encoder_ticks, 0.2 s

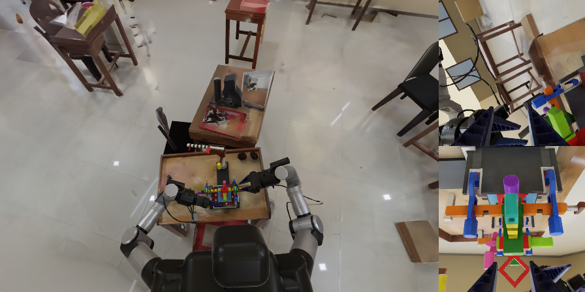R joints -45 -39 13 -75 -90 86 19, 430 -99 192, 1 70 -71, -100 1 -1, 32. L joints -39 50 -37 -85 127 69 -71, 329 26 201, -22 -90 -38, 40 27 -88, 35. Camera 51 19 1338, 50 -1 -87, -4 -100 -2
1531,1605,2198,1199,1024,3031,2263,32,1609,2613,1623,1085,3492,2831,1244,35

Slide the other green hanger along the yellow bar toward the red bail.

1531,1605,2198,1199,1024,3031,2263,32,1563,2621,1616,1098,3453,2863,1294,36
